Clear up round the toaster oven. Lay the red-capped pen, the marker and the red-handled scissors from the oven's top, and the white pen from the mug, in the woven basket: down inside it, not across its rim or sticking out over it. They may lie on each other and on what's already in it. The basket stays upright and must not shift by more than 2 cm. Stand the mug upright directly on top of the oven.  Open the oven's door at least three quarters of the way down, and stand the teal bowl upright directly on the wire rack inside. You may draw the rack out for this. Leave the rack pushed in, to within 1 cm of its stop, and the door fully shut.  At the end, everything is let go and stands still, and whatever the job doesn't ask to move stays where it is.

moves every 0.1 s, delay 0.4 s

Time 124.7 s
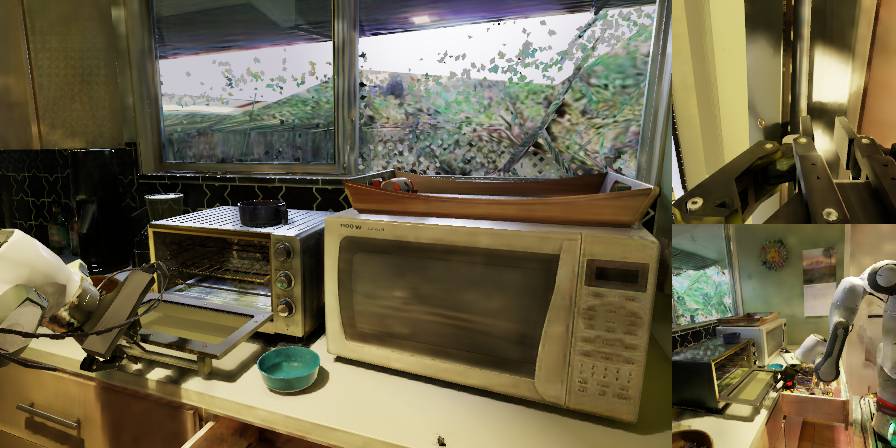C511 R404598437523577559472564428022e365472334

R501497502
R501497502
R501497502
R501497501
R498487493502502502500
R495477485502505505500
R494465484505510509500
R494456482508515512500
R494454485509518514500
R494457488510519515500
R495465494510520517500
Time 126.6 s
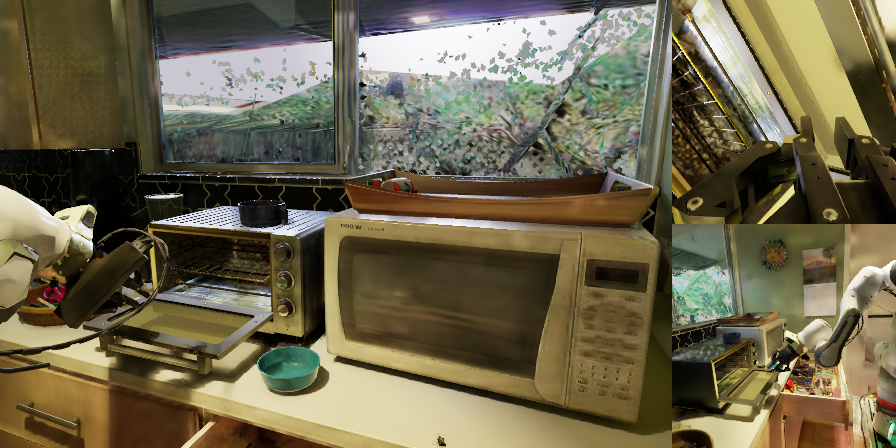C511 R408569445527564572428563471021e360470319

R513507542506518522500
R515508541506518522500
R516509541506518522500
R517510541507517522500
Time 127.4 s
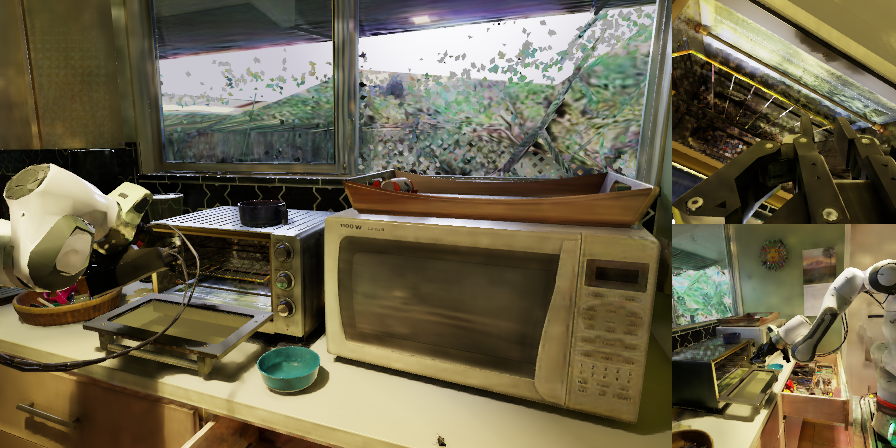C511 R417562468529559575406533510021e366473335

R510510520503510513500
R507510516502508511500
R506511513501507510500
R505511511501506509500
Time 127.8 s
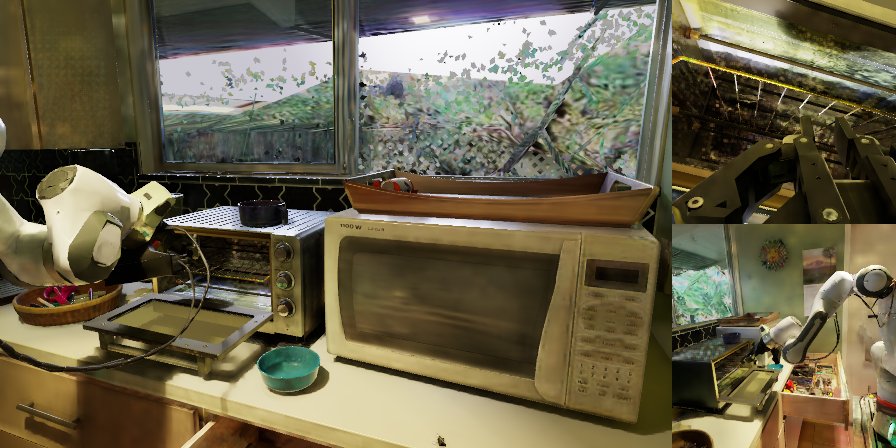C511 R422562477530557576405518524017e368476343

R504511509500505508500
R504511507500505508500
R503511506500505507500
R503512506500505507500
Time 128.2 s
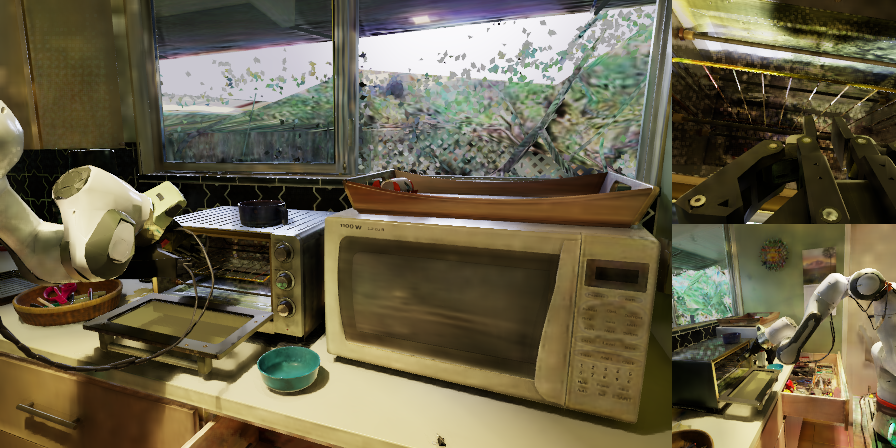C511 R425561483531556577405509531017e369477348

R503512506500505507500
R500512504499503506500
R498512502498502505500
R498511499498502505500
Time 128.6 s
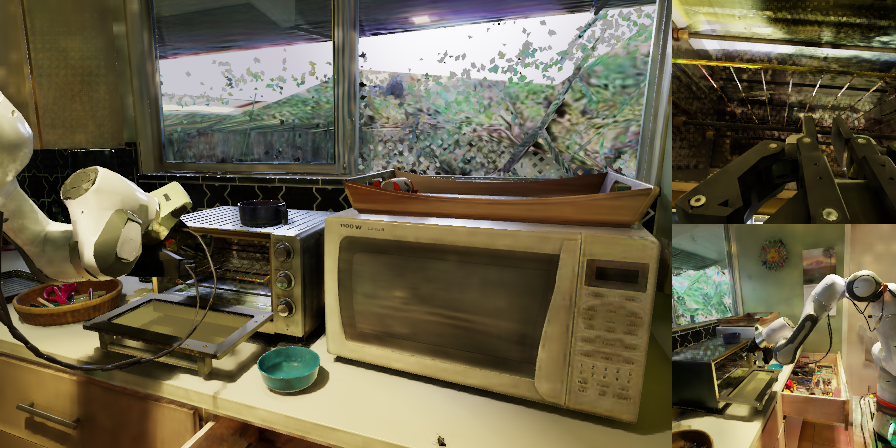C511 R427561485531555577406505535017e370479350

R498511497498502504500
R498511496497501504500
R498512496497501504500
R498511496497501503500
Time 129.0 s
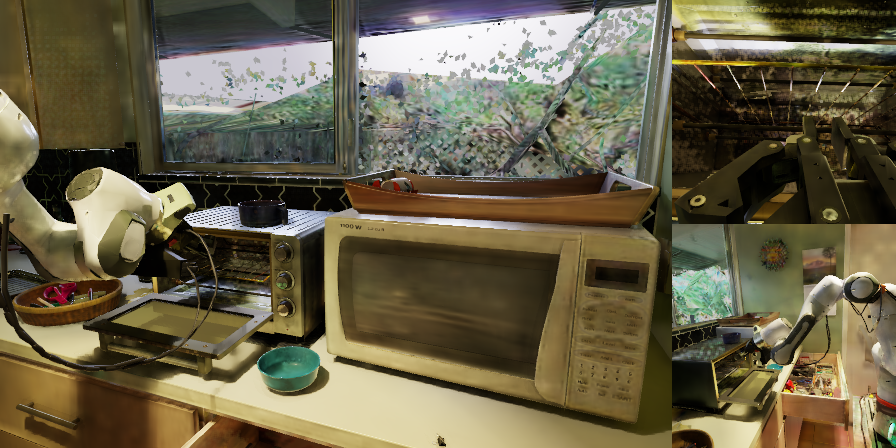C511 R427561487531555578407502536017e370480352

R499508496497500502500
R498505497
R499502497
R500500498
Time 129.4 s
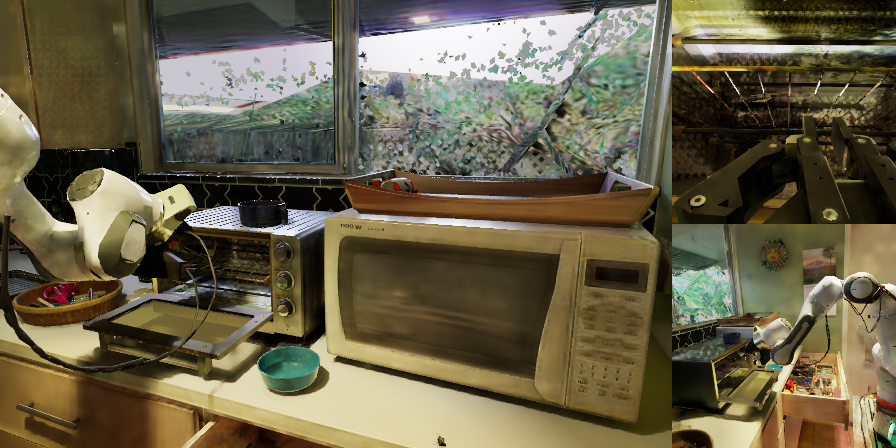C511 R427563487531556577407500537017e371480352

R499498498
R499498499
R498498499
R499498499
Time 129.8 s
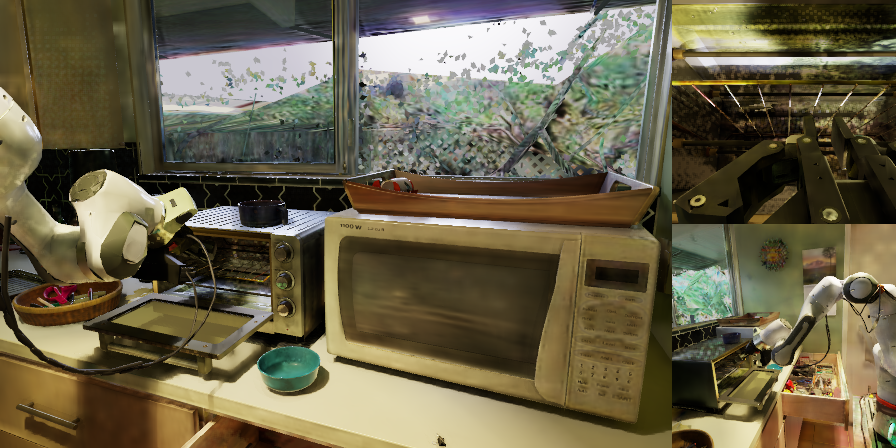C511 R427565487530558576407500537017e371480352

R499498499
R500498499
R500498499
hold
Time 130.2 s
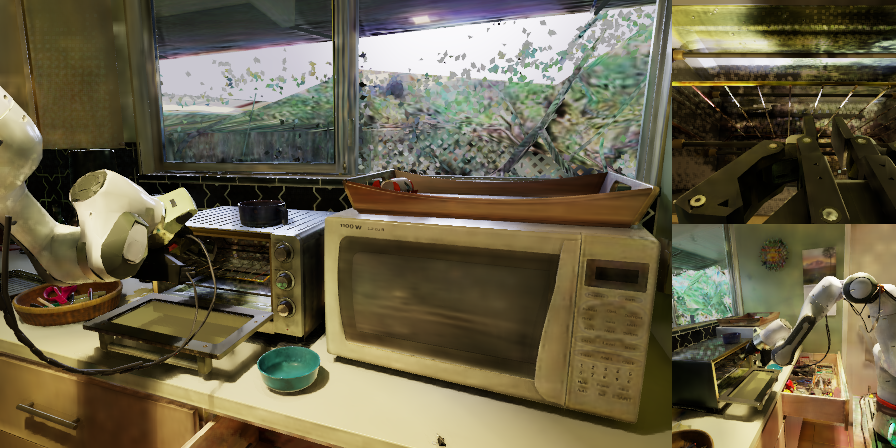C511 R427564487530558576407500537017e371480352

hold
hold
hold
hold
R502511510
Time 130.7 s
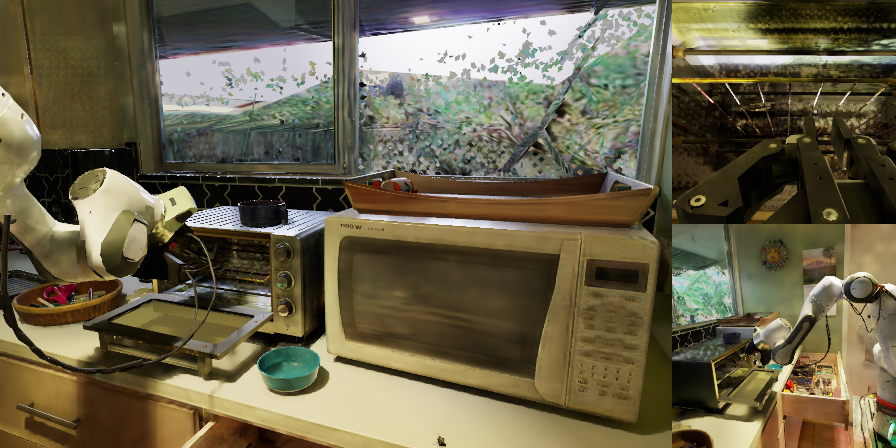C511 R427564487530558576407500537017e371480352

R505520521
R506525528
R510526534
R512525536
R513522535
R513519533
R510515526
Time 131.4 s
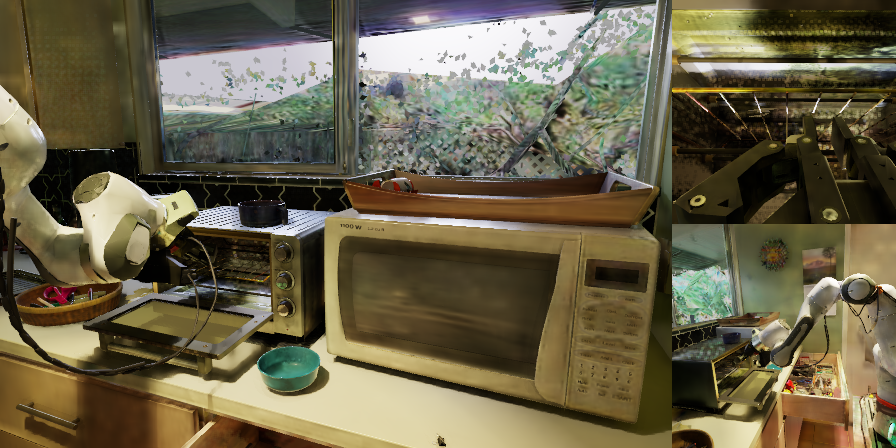C511 R427568490530559575407500537017e372482355

R507510520
R505506515502500499483
R504504511502500499483
R503503510502500499486
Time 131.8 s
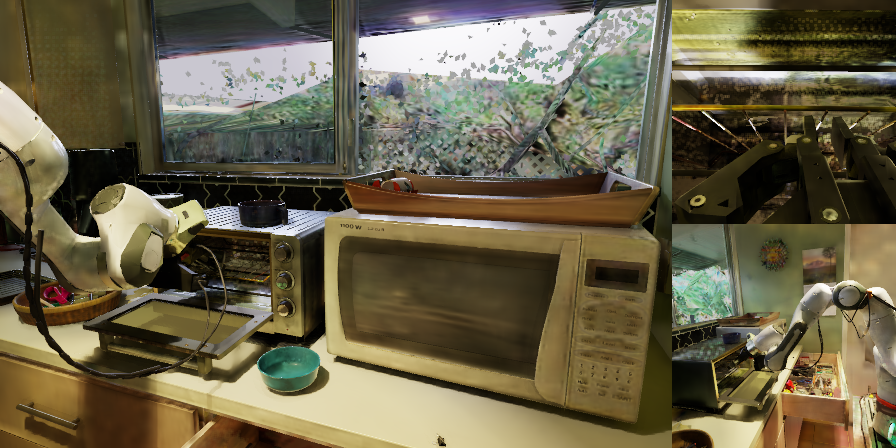C511 R429573496530559575407500537017e374486361

R503503509502500499495
R499503498495500502500
R495504486488500505500
R490504474480500507500
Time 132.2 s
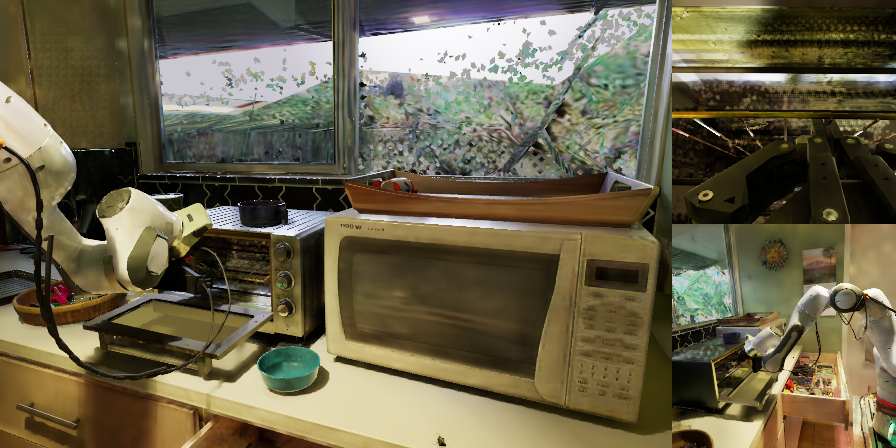C511 R430574497530559575407500537003e375488363

R486504461475500509497
R482504452477500508497
R482503449481499506497
R483503452485498504497
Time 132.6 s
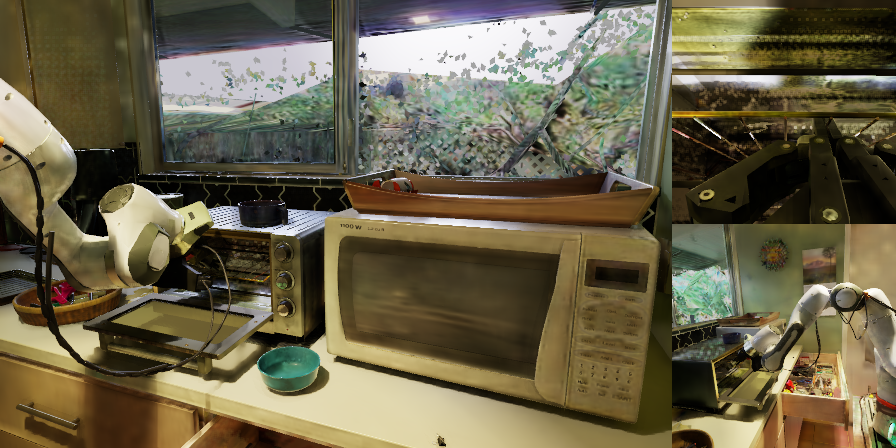C511 R429575496527567569407499537003e376486360

R484502455488498503497
R485502458490498503497
R487502463492499502497
R488501466494499501497
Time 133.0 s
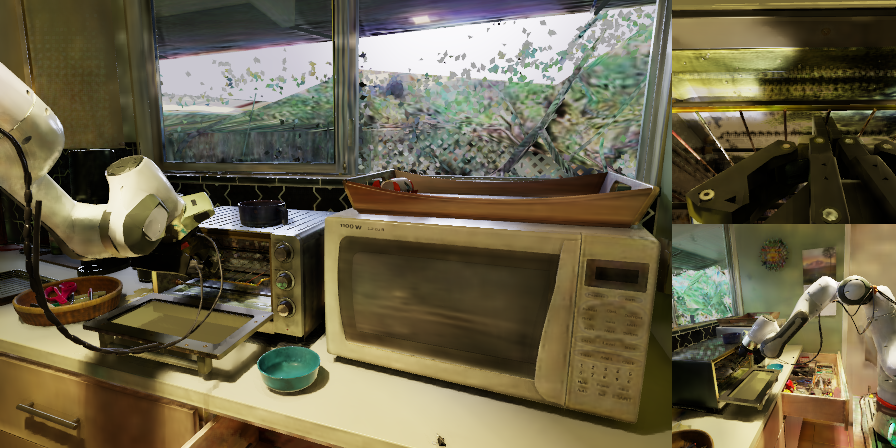C511 R426575487522580556408499538003e376481353

R490501469495499501497
R490501470495499501497
R490501471495499501497
R491501471496499501497
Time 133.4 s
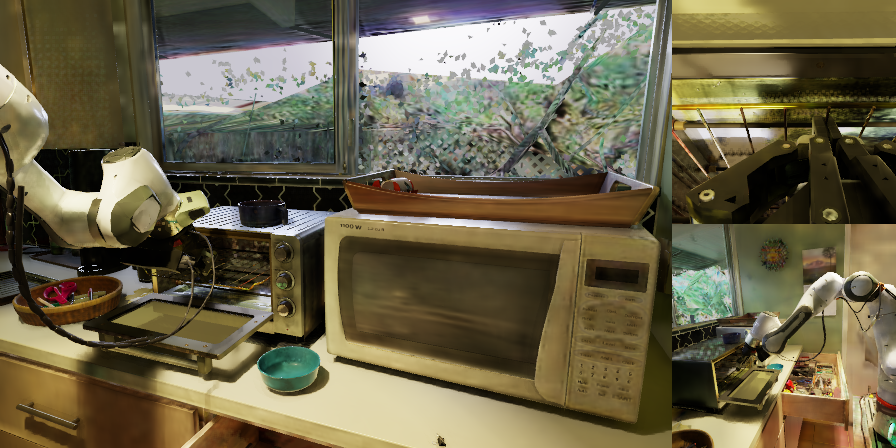C511 R424575482521583552407499538003e374479349

R491501473496499501497
R492501476497499501497
R493501478497499500497
R494501480497499500514
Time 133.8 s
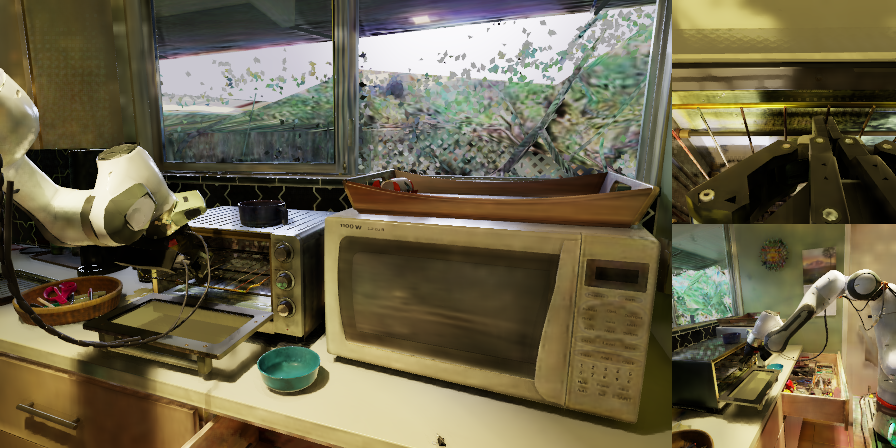C511 R423575479520584550408499538003e373478347

R494501482497499500511
R495501482497499500511
R495500485
R496500488
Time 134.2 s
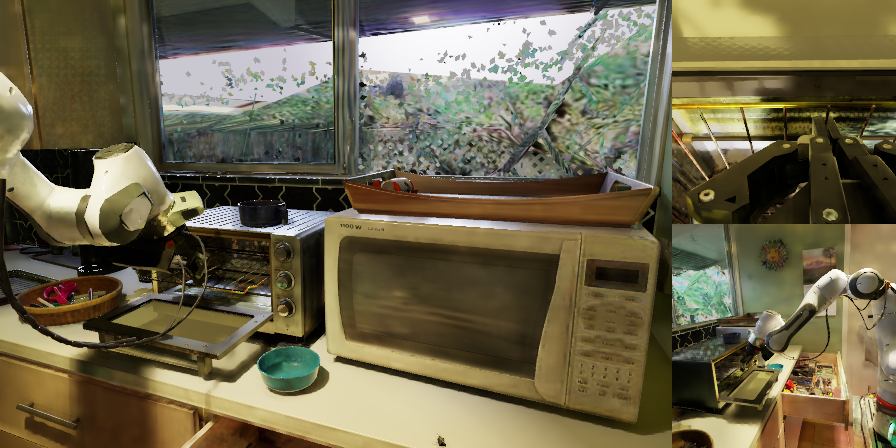C511 R422575478520584550408499538004e372477346

R496502490
R497504493
R498504496
R499504498
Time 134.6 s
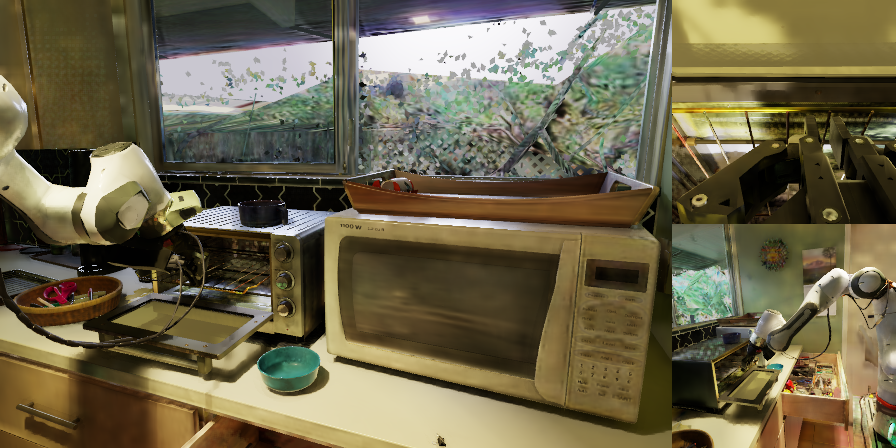C511 R422575475520585549407500538015e371476344

R499504500
R500504501
R500504501
R500504501
